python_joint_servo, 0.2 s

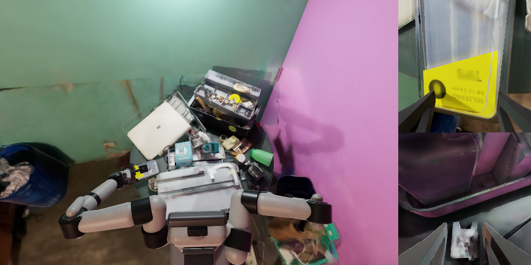R joints -6 116 -56 -123 25 -32 -22, 211 -283 14, 23 65 -72, 95 -32 2, 37. L joints -50 96 -74 -121 12 20 -23, 345 363 63, 36 -5 -93, -89 -30 -33, 63. Camera -128 -7 1247, 53 -1 -85, -3 -100 -1
right.servo_j([-0.105, 2.017, -0.983, -2.148, 0.430, -0.556, -0.380])
right.gripper.move(0.037)
left.servo_j([-0.870, 1.667, -1.290, -2.118, 0.214, 0.357, -0.410])
left.gripper.move(0.063)

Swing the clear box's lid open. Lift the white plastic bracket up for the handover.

right.servo_j([-0.083, 2.000, -0.982, -2.081, 0.449, -0.627, -0.399])
right.gripper.move(0.038)
left.gripper.move(0.064)
